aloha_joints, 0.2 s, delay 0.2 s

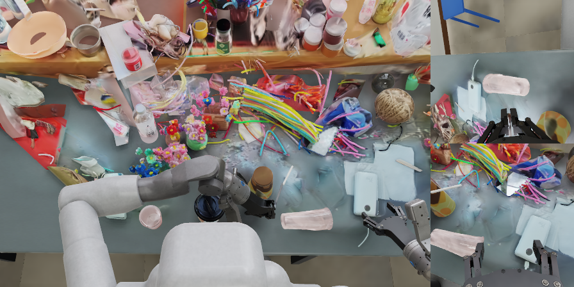R joints -54 22 57 -117 23 24 60, 252 -438 215, 75 30 -59, 36 -93 -3, 72. L joints -58 24 79 -108 15 -15 -60, 239 -146 205, -23 -63 -74, -3 77 -64, 5. Camera 21 5 1315, 36 0 -93, 1 -100 0
[-1.005, 0.411, 1.371, -1.881, 0.267, -0.265, -1.042, 0.07, -0.938, 0.392, 1.003, -2.044, 0.407, 0.424, 1.042, 1.00]

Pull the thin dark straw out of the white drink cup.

[-1.001, 0.379, 1.575, -1.880, 0.675, -0.319, -0.987, 0.01, -0.938, 0.392, 1.003, -2.044, 0.407, 0.424, 1.042, 1.00]
